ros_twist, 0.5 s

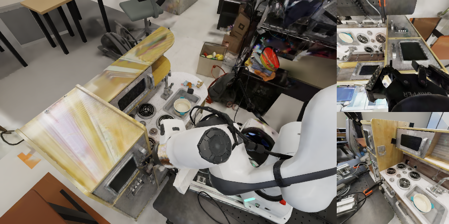R 392 216 425, 54 6 -84, -4 100 4, 70. Camera 197 365 1027, 34 -46 -82, -81 -59 0

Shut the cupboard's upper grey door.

finished: true
